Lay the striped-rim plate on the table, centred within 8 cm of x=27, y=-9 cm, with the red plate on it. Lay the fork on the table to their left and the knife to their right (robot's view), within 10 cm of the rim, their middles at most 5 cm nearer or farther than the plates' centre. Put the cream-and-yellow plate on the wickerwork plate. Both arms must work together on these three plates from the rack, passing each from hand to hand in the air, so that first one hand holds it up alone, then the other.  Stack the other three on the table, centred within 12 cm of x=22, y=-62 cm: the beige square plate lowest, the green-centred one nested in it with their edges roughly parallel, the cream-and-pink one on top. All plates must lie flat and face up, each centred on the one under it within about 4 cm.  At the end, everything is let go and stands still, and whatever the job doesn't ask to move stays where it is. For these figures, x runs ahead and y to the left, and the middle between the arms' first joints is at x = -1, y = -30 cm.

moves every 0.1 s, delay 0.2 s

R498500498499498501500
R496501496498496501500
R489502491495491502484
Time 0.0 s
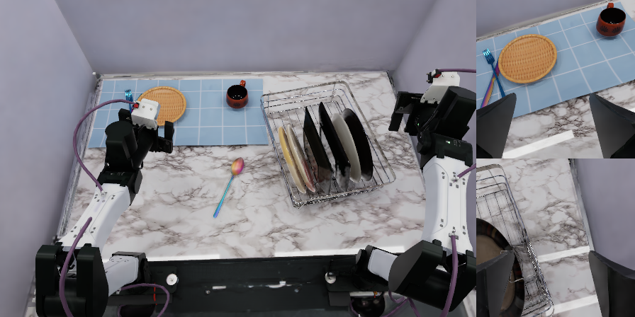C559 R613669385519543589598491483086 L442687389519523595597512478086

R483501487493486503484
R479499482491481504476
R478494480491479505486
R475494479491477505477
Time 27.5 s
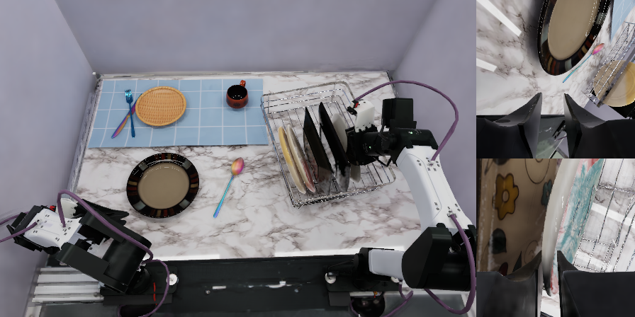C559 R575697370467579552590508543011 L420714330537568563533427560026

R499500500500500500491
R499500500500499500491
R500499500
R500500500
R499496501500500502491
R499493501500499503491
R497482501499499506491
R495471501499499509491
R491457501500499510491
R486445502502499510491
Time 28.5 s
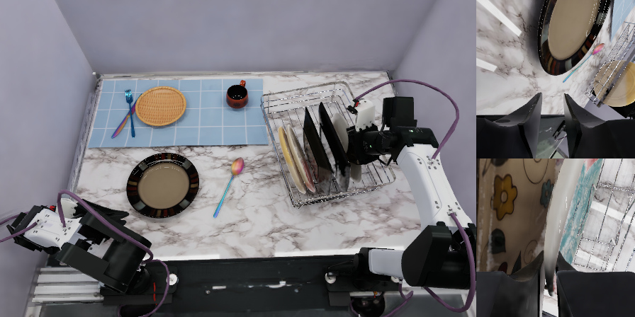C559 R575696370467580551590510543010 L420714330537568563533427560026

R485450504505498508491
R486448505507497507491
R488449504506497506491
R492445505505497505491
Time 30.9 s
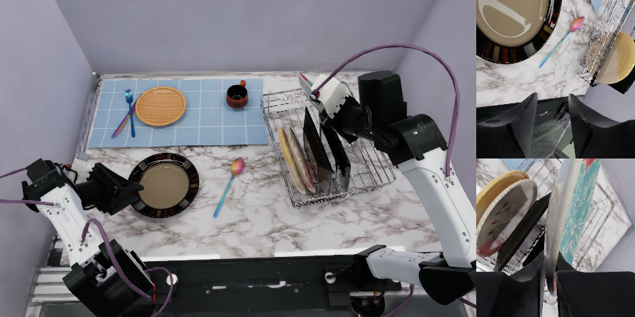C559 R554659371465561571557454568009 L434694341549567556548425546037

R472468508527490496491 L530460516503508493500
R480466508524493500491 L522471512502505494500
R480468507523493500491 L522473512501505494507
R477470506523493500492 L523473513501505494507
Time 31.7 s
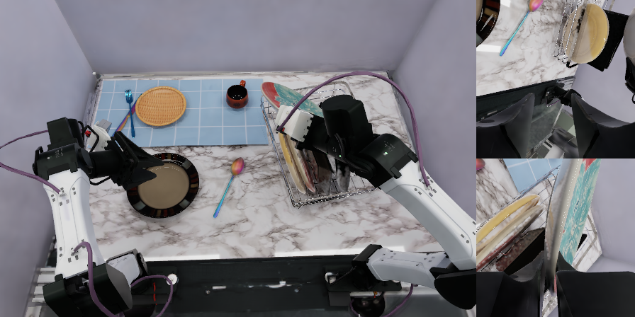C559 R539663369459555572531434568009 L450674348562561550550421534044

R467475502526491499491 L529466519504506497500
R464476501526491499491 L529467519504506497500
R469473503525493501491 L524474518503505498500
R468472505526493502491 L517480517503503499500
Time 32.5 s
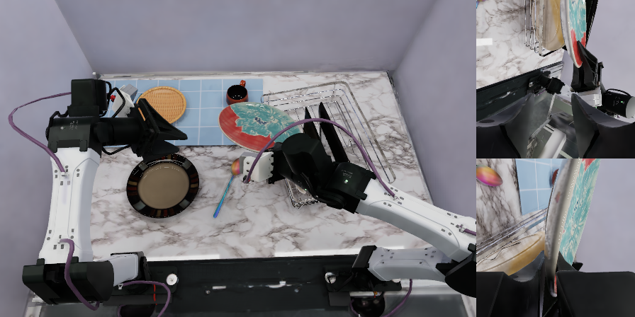C559 R519675362449550570499418557009 L466656354572555543550417523044

R481464508521499508491 L501500509
R484463508520500509491 L501500508
R486463508518501509491 L501500508
R488463509517501510491 L501500508
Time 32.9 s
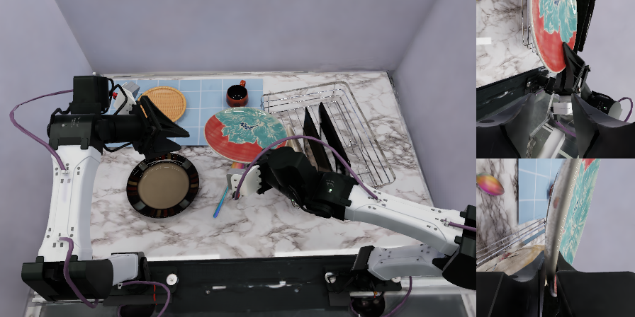C559 R512678360446547569488414550009 L467655355572555542550417523044

R490463509516502510491 L500500508
R491464508515502510491 L500499506
R490465507515502510491 L500499503
R490466507514502510491
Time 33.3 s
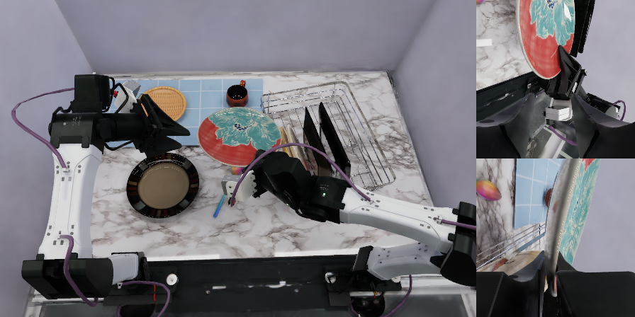C559 R510679360444545570485412545009 L467655356572555543550417522044

R493465508513502511491
R496463509513503511491
R498461509512504512491
R498461509512504512492
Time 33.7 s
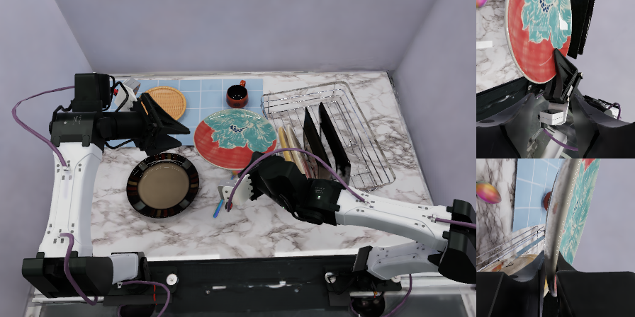C559 R507680359444545569482411542009 L467655357571555544551417521044

R498461509512504513491
R497462508511503513491
R497466507509503512492
R497472504507502511492
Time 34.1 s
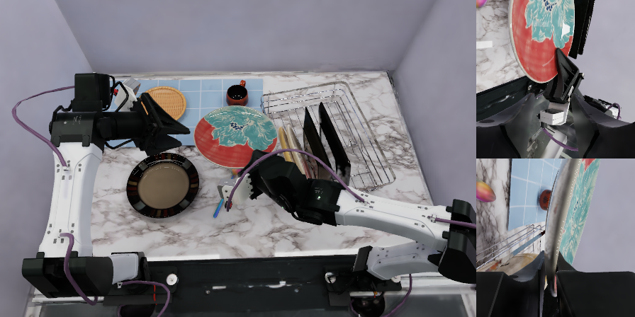C559 R507678360444542572483410539009 L467655357571555544551417521044

R497477502505501509491
R497482501503500508491
R497489500502499505492
R497495500
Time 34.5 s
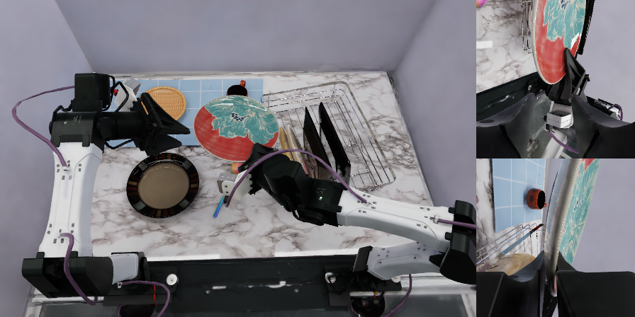C559 R507673361444534576490407534009 L467655357572555544551417521044

R497500500
R498502500
R498503500
R498503500
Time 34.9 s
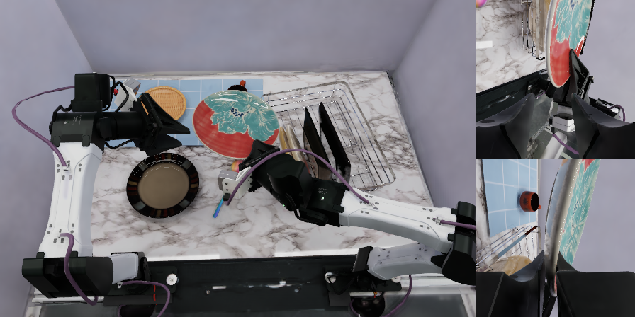C559 R507670361443530576493406532009 L467655357571555544551416521044

R498503499
R498503499
R498503499
R498503500
R499502500
R499502500
R499502500
R500502500
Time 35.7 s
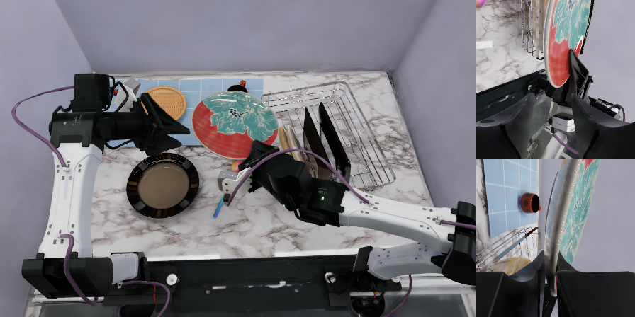C559 R506670361442530576493406532009 L467655357571555544551416521044

hold
R500502500 L505506502500499499500
R499502499 L510512504499499498500
L519522509499499497500
L525531515497498496500
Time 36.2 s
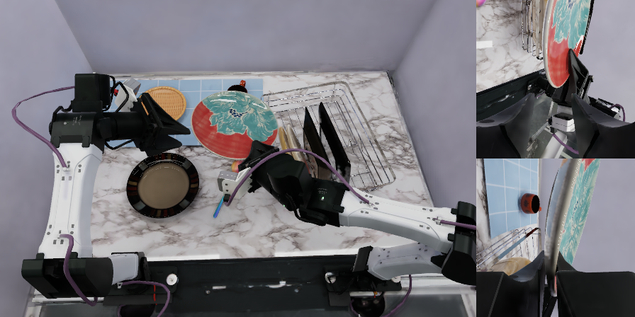C559 R506670361442530575493406533009 L468655357572554544551416521044

L520527517498497497500
L521523523500496498500
L522520527502496498500
L521520525501497499500
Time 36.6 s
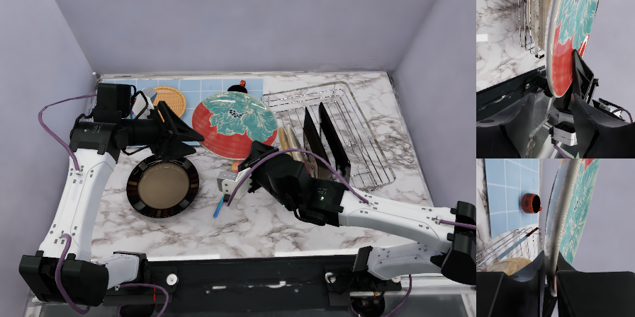C559 R506671361442531575493406533009 L475662357574554540549416523044

L516520522499497499500
L507516519499496500493
L503513514499496500493
L501512510499497500494
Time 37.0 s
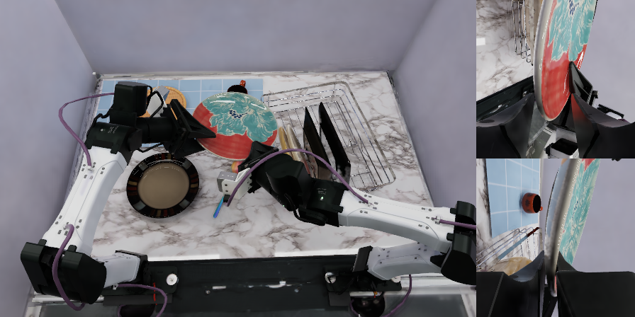C559 R506671361442531575492406533009 L481664362575552542548415521043

L500513508498498500500
L500513507
L500513506
L500512505498498501484
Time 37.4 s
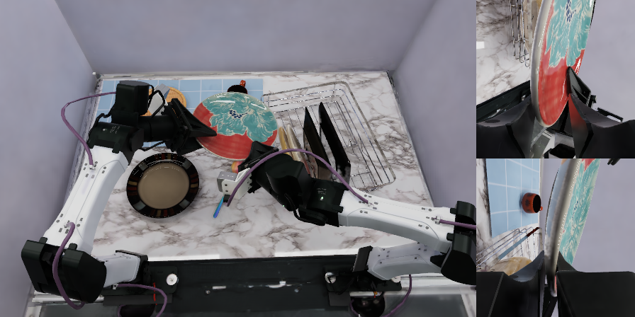C559 R506671361442531575492406533009 L481664363574551543547414521038

R500498501 L500508504499499501484
L500503502500499500489
R501498501
R501498501
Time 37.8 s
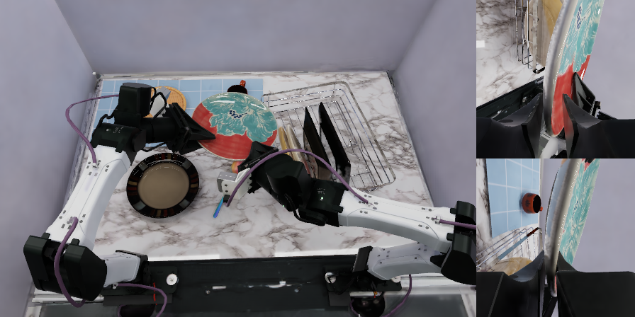C559 R506671361442531575492406533009 L481668365573553543547415523022

R501498501
R501498501 L500499499500500500478
L500499499500500500478
L500499498500501500487
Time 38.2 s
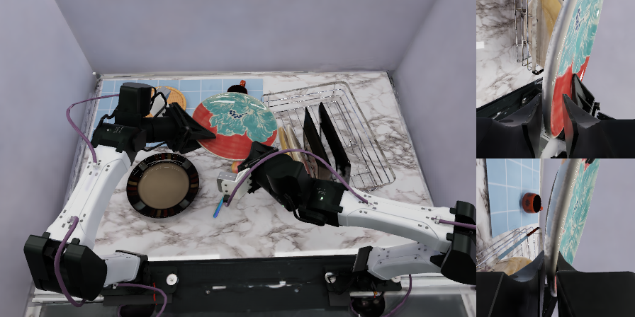C559 R506671361442531575492406533009 L481668365573552544547415524018

L501498498500501500491
L501498498500501500491
L501498498500501500491
L500498498
L500498498
R499502499499498500506 L501497498501502500491
R499504498499498499500 L501495498
R501512495497498496520 L503490499504503498491
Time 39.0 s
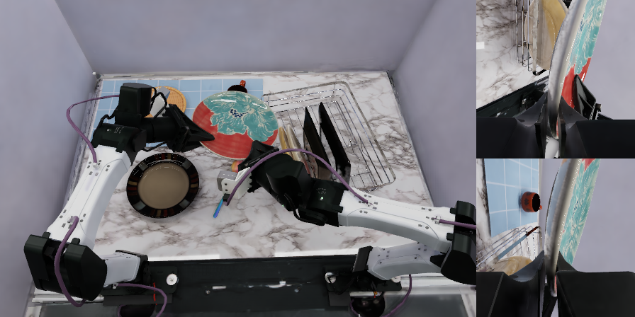C559 R506670361443531576493406533009 L481668365573553544547415524010

R503520493495498493520 L504484499506504496491
R511519483494498492525 L505482500507504496491
R521520474494498490511 L506477503510504494491
R530516465493499490510 L504478503509503494491
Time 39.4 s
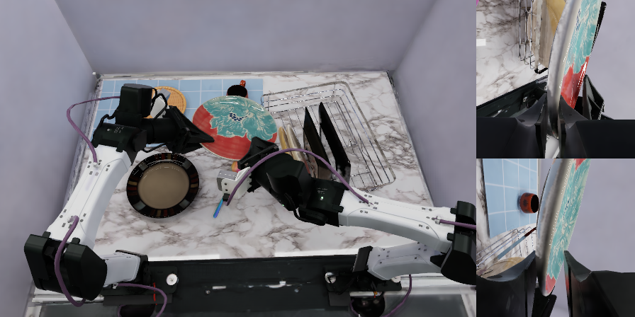C559 R506670361442530576493406532028 L481669364572554543548416526009

R537517461493501490500 L500480504509502495491
R536522468493503490500 L497483506510500497491
R536529475490507493500 L484493506509496498491
R536536482487510494500 L473502503507493500491
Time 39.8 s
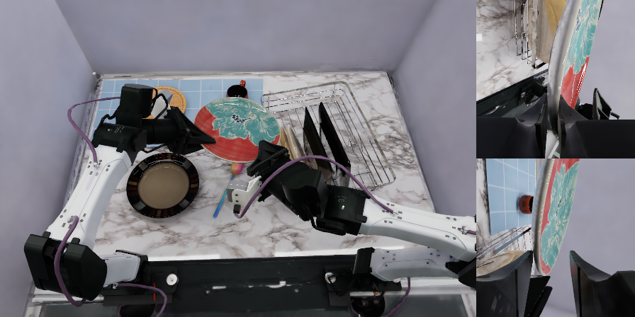C559 R511663351438528573494405531042 L482668363575553540546415525009

R531543486485510493500 L471503502506492499491
R530549489484510493505 L469503499507492500491
R529552490483510495505 L470502497507492499491
R530553491482511496500 L466506495507492499491
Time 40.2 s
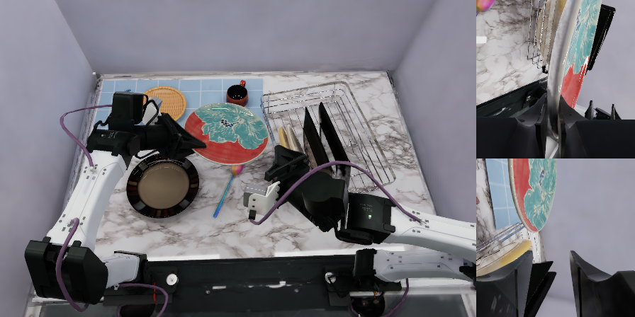C559 R518658346439525575504406535042 L475674363570557544547418531009

R525553492484509494500 L474501497507494499491
R524557492483509494500 L475502497506495499491
R524561492483509493500 L475504497506495499491
R527564491482510494500 L469509495505493499491
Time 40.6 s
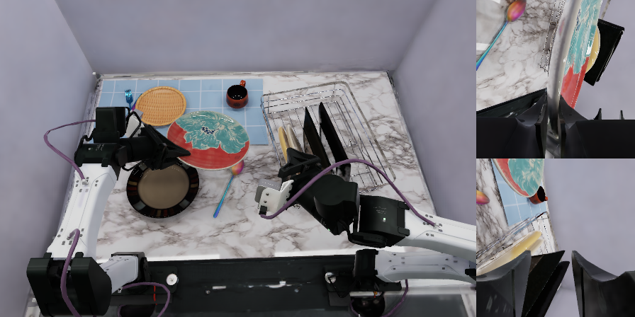C559 R524659345441526576517411543046 L464680361563560550546420538009

R524558492484508492500 L477504496506495498491
R525557492484508493500 L479504495506495498491
R525559493484509493500 L479505495506496499491
R527563492483509494500 L472510493505493499491
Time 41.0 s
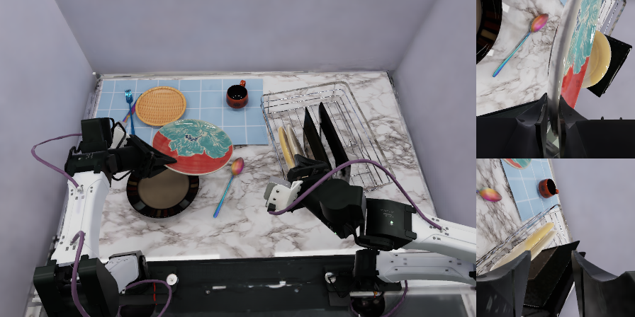C559 R528663343443528577526417550046 L455687359556564553544423546009

R524560493485508492500 L477506496505494498491
R526559493484509493507 L479509495505495498491
R527560493483510494507 L480511494505495499491
R530562492482511495505 L475516493505493499491
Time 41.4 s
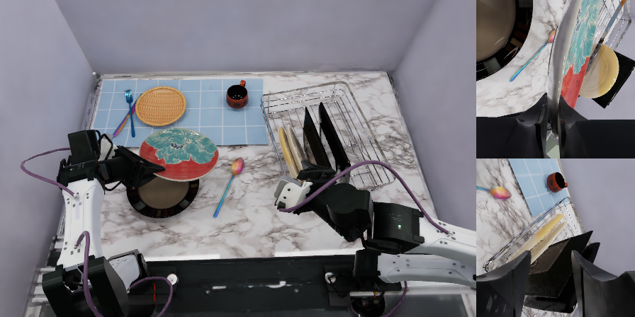C559 R532667341443529577535424555047 L446694356549567556541426552009

R526561493483510492500 L480510496506494499491
R528562492483510493500 L483513498506495499491
R530563491482511494500 L484517500507496500491
R532564491482511495500 L484519501507495500491
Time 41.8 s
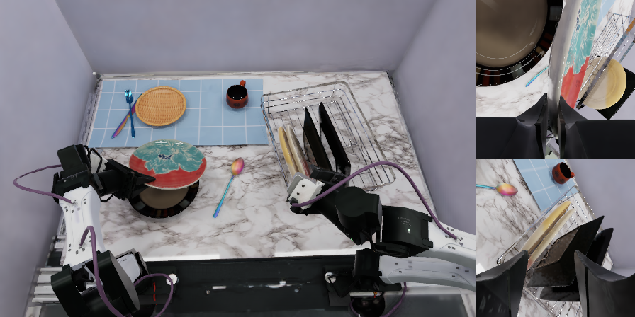C559 R537670340445530578546433558053 L438702352542570558537429560009

R535566490480513497500 L486522504507496500491
R537569489478514498500 L490522508508498501491
R531564489480511495506 L494513510509500501514
R533565488479512496506 L494510510508499501507
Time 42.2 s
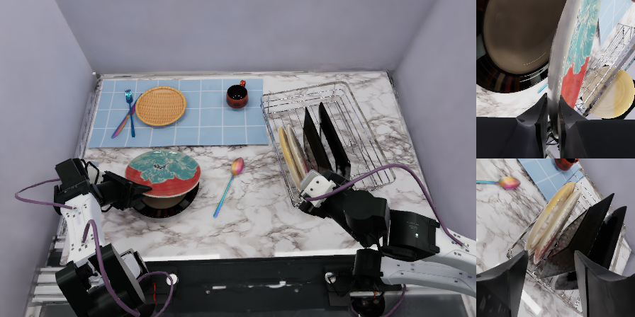C559 R542675340449532580556442559053 L435711349539572558534430563009

R535566488478513498505 L495506510507499501506
R541571490476517501500 L495513507505499500500
R532564490479513497500 L497511504503499499500
R528564489477512498500 L497515502502498499500
